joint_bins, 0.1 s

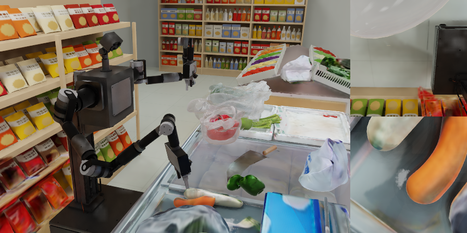R joints 158 -59 -110 -71 49 121 -29, 669 -438 117, 16 13 -98, 65 -76 1, 82. L joints -1 49 -45 -109 -111 133 -76, 424 430 292, -3 2 -100, -1 -100 -2, 82. Torso joints 492. Base. Camera 1064 -1654 877, -31 89 -34, 94 33 0

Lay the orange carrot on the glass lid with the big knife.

128 128 128 128 128 128 128 254 128 128 128 128 128 128 128 254 128 132 128 128
